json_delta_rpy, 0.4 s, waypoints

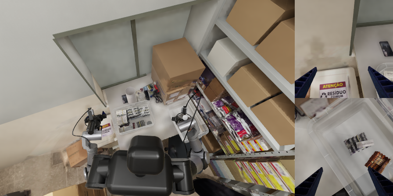R 385 -304 170, 46 -6 -88, -16 -99 -2, 92. L 397 412 212, 79 25 -55, 30 -95 -1, 103. Camera 45 -31 1277, 43 1 -90, 4 -100 0

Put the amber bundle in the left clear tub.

{"right": {"position": {"x": -26.3, "y": -37.7, "z": -18.7}, "rotation": {"roll": -0.1, "pitch": 5.6, "yaw": -11.5}, "grip": 0.83}, "left": {"position": {"x": -8.8, "y": 18.9, "z": 0.0}, "rotation": {"roll": 0.0, "pitch": 0.0, "yaw": 3.0}}}
